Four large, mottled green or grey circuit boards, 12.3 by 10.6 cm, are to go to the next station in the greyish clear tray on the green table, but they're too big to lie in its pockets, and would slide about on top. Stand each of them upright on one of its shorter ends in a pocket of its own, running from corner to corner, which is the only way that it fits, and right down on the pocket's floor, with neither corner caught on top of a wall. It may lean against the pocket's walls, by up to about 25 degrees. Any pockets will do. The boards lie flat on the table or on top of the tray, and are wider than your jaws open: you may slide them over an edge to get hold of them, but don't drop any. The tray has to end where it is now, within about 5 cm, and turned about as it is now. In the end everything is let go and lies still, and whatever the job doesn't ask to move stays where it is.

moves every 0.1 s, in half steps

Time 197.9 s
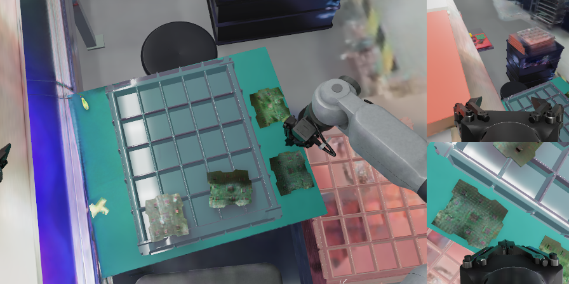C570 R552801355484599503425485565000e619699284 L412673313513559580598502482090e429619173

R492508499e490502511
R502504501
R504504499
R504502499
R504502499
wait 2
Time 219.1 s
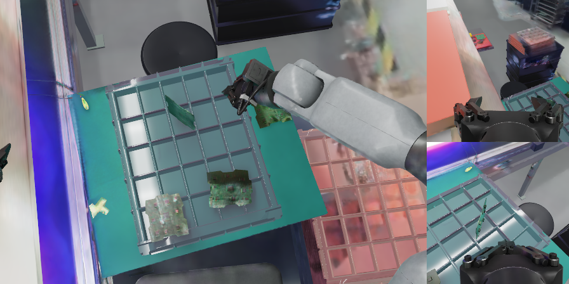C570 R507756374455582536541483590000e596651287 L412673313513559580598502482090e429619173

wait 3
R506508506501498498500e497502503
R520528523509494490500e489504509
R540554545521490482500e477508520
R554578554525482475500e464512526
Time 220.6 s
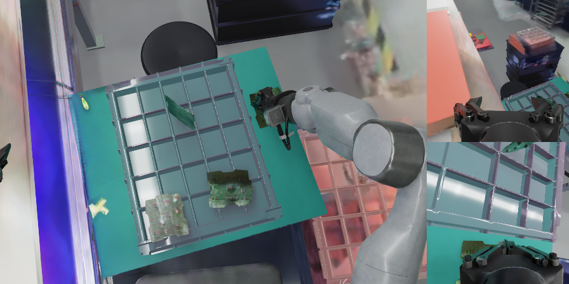C570 R529799384465585540459448575000e575661301 L412673313513559580598502482090e429619173

R515538480497480489500e478512510
R506514494499492496500e491504503
R501504498
hold
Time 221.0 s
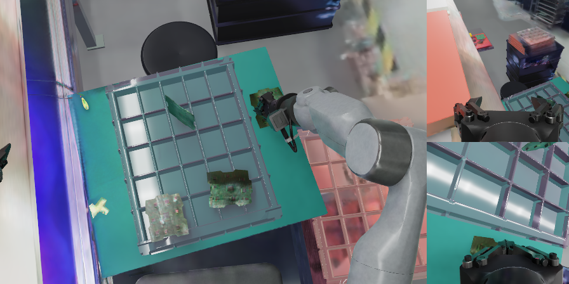C570 R531802382465586537452450572000e572663302 L412673313513559580598502482090e429619173

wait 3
R498504499
R496508499
R496510499
R496510499
R496508501e516510501
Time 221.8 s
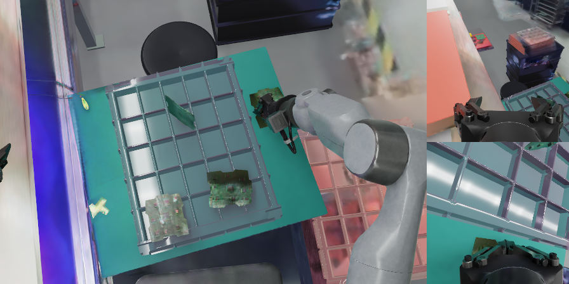C570 R531804382465586537452450572000e572664302 L412673313513559580598502482090e429619173

R494508500e521512501
R494508498
R497508497
R498506499
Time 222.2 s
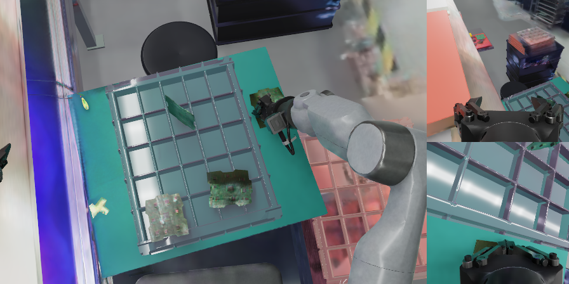C570 R530806382465586537452450572000e574666303 L412673313513559580598502482090e429619173

R498506499
R500508500
R500510500e515510501
R500510500e516512501
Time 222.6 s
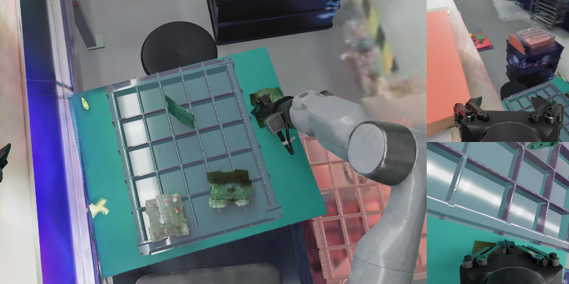C570 R529806383465586538452449571000e575667303 L412673313513559580598502482090e429619173

R500500500500500500500
R500500500
hold
hold
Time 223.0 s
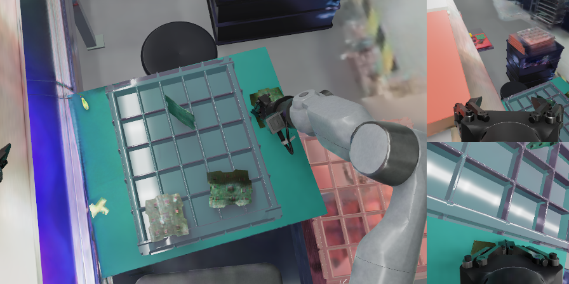C570 R529806383465586538452449571000e576667303 L412673313513559580598502482090e429619173

R502502501
R506504502
R513504504
R521504507
R530504512
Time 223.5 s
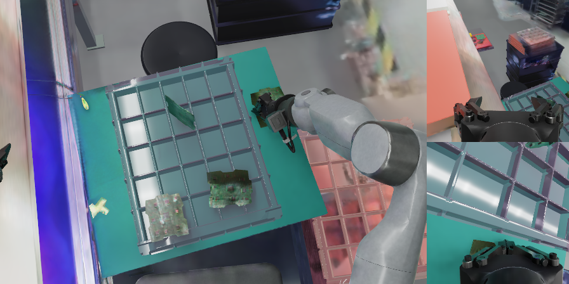C570 R530806384464586537452449571000e577668303 L412673313513559580598502482090e429619173

R537504514
R530504510
R531504508
R531504508
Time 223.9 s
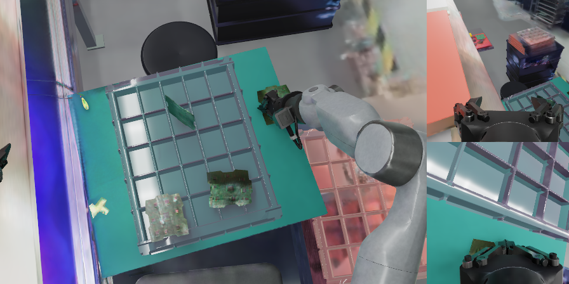C570 R535806386464586537452449571000e578669303 L412673313513559580598502482090e429619173

R528504509
R514490502
R501474496
R515452492511494510518
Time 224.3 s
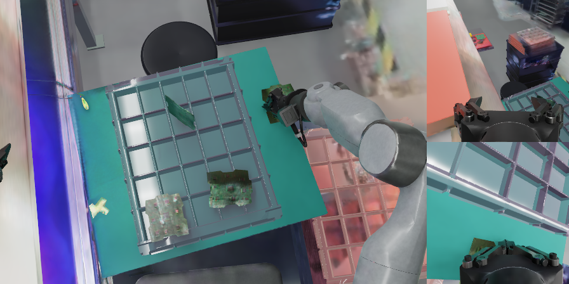C570 R537803387463585538451447569001e581667301 L412673313513559580598502482090e429619173

R532438494525488519518
R567442482527490520538
R575442476525490521528
R551464485515496513517
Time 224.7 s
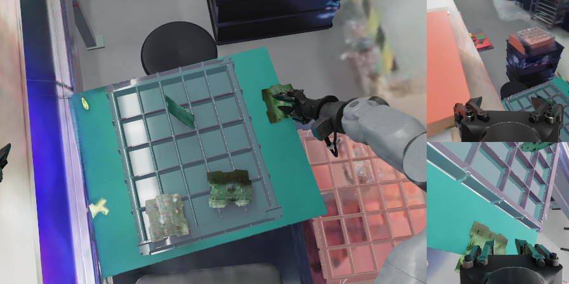C570 R547792384449571548453430554039e594664295 L412673313513559580598502482090e429619173

R527490496
R498496499
R497496501
R497496501
R497496501
R497496501
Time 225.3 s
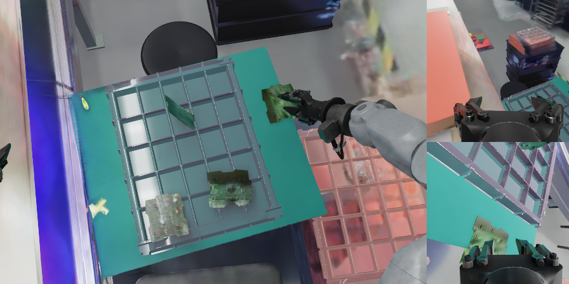C570 R549791384449570549454429553041e597664293 L412673313513559580598502482090e429619173

hold
hold
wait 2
R502502501501498503500e504506499
R513504504507496504500e518520497
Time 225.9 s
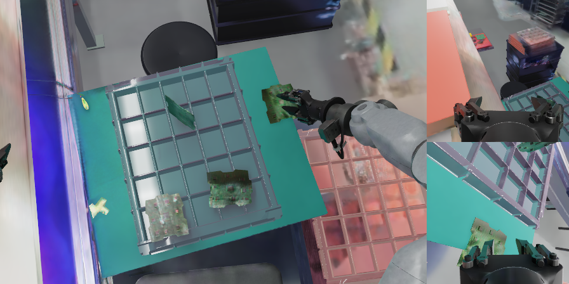C570 R548791384447568550455427551041e598665293 L412673313513559580598502482090e429619173

R534512507514494509500e535540495
R548518501519494513500e549556491
R564524490519494513500e556564485
R571526475516492514500e557564479
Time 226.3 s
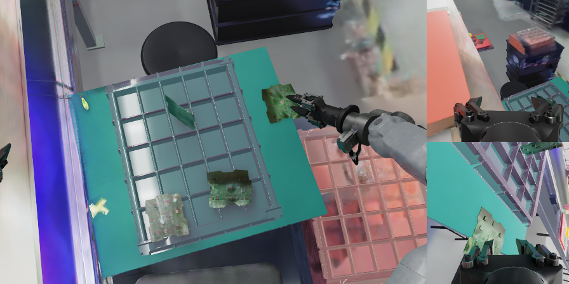C570 R556792383437555554459417537041e606674291 L412673313513559580598502482090e429619173

R571524469515494513500e552560475
R564524466511498510500e544548476
R544518475506498506500e527530483
R522510490e511512493
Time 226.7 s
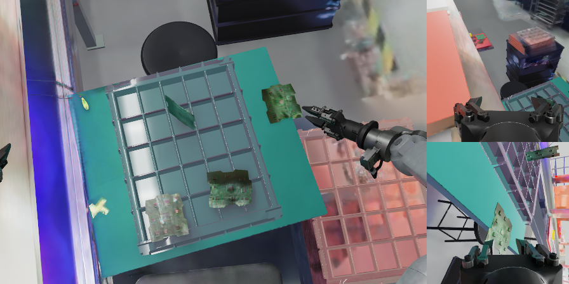C570 R565795378431547555463412530041e614682287 L412673313513559580598502482090e429619173

R508504501
hold
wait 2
R499514502
R497526503
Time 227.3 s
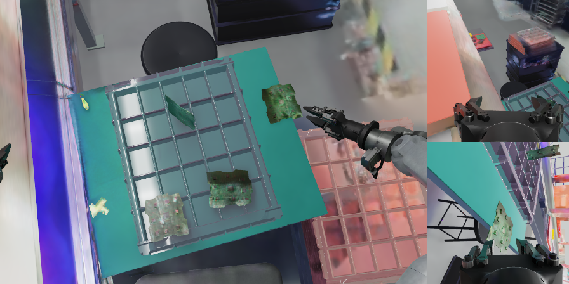C570 R566797378431547556463412529041e614684288 L412673313513559580598502482090e429619173

R494532504
R494532504
R494530504
R495522503
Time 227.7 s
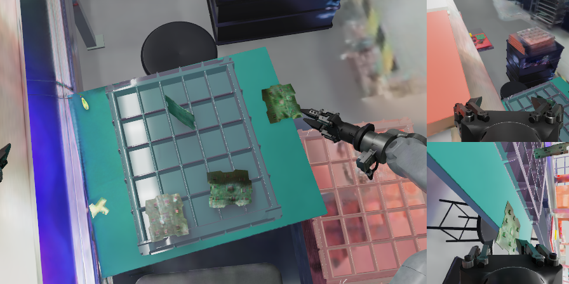C570 R565802379431547556463412530041e612689290 L412673313513559580598502482090e429619173

R489516509
R482512517
R477514518
R477516518
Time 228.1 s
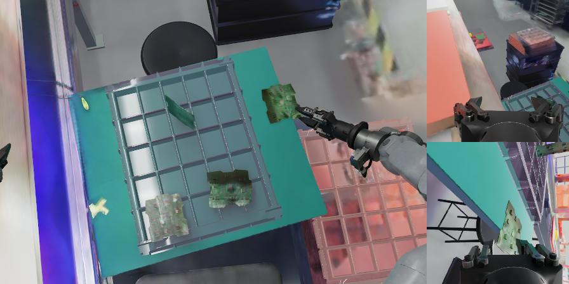C570 R562805382431547556464412529041e609691292 L412673313513559580598502482090e429619173

R478516516
R480514515
R492502506499500497469
R501490498499500497469
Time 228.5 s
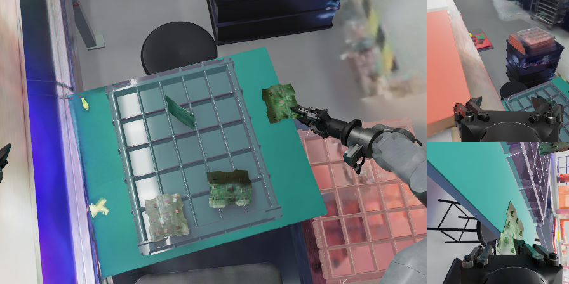C570 R559806384432547555463412530025e607692294 L412673313513559580598502482090e429619173

R502472501500502500476
R501466503500502500491
R497466503498500499491
R496466505498500499493
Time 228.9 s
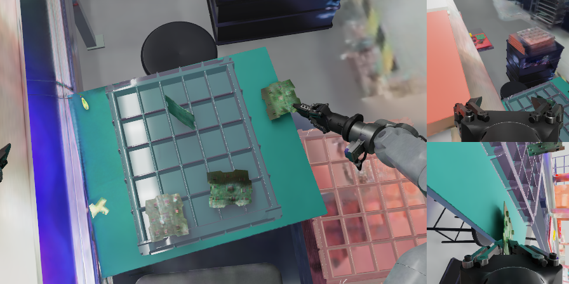C570 R558798385431547556464412530009e608687292 L412673313513559580598502482090e429619173

R494466506501500498490
R492468506499500497492
R497460501499500497495
R501448498
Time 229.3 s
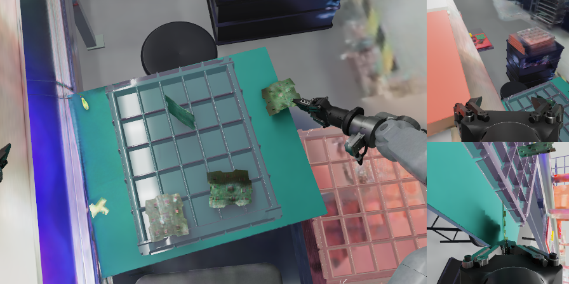C570 R556791386432548555463412530004e609680291 L412673313513559580598502482090e429619173

R465432497487512506500
R429426491477522511500
R399416486474522515497
R399416486475520513497
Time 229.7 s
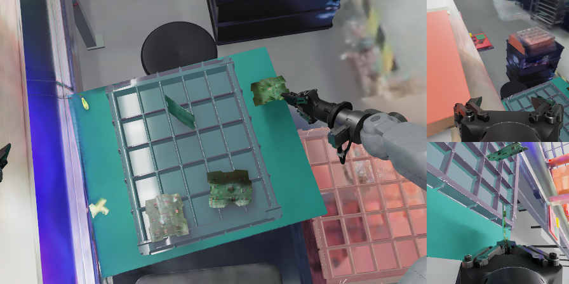C570 R544778384438553558475417550004e609667286 L412673313513559580598502482090e429619173

R435442491487510508497
R472472495
hold
hold
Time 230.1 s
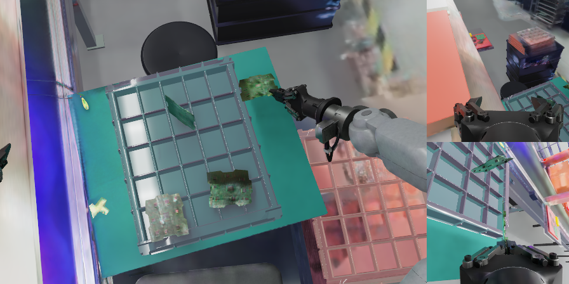C570 R538772383437553557478418553004e608662285 L412673313513559580598502482090e429619173

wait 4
R501500504e500500500
R503494518499508502497e497500501
R505488537499518504497e497502503
R501484547496524505497e497502503
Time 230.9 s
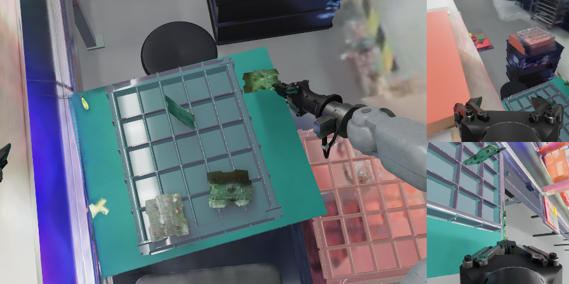C570 R540772387441553561483418555004e608662285 L412673313513559580598502482090e429619173

R501482553493528508497e496504505
R503482554488534511497e496506507
R505488550483538513497e496506507
R498492539478538516497e493506508
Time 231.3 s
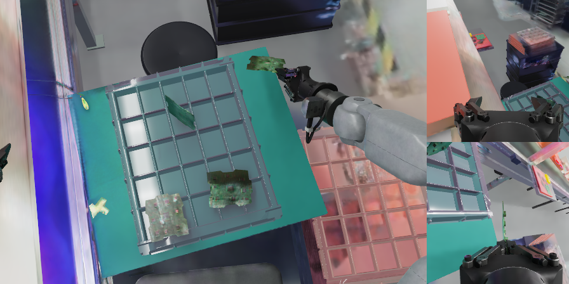C570 R542769399457557570509425566004e607663286 L412673313513559580598502482090e429619173

R492500525473538518497e493508508
R479504508467538523497e493508508
R466510489462534525497e493508508
R452510472460530527497e493508508
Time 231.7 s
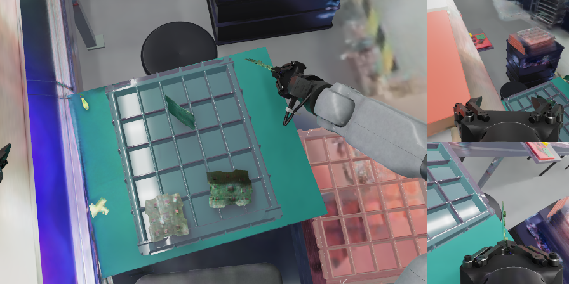C570 R539771398466569563540449577004e606664288 L412673313513559580598502482090e429619173

R440508459460526527497e495508509
R428504451459520529497e495508509
R423498445462514527497e496508507
R428492449467510525497e496506505
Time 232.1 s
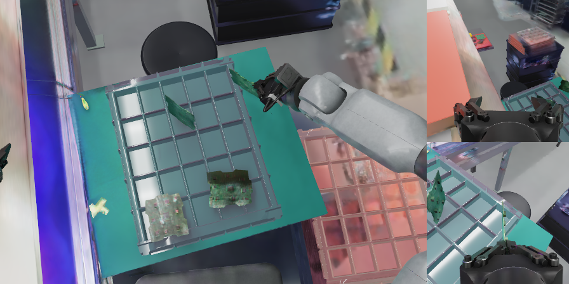C570 R525772387459579546558483580004e605665289 L412673313513559580598502482090e429619173

R435488453472508522497e496504505
R451488465478506516497e496504505
R468490481489502509497e497502503
R487494496e497502501
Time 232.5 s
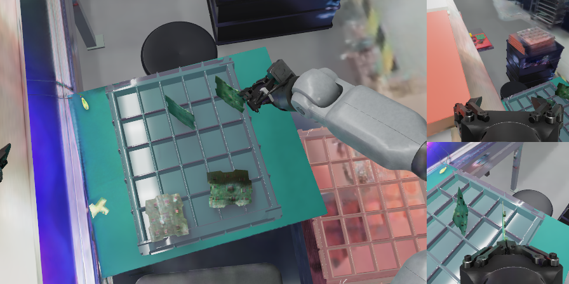C570 R517770380453580537562500579004e605666289 L412673313513559580598502482090e429619173

R496498501
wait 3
R497502501
R497508501
R499510502
R499510502
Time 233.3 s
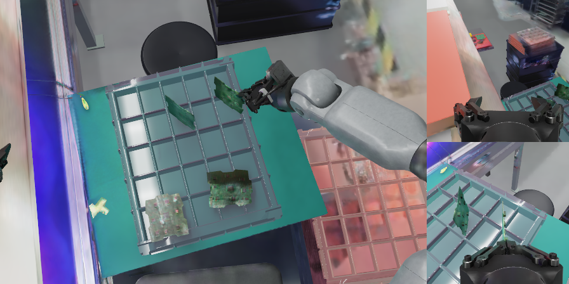C570 R516772380453580537561500579004e604666290 L412673313513559580598502482090e429619173

R501510503e488492504
R501510503e485490506
R504510501
R501508503
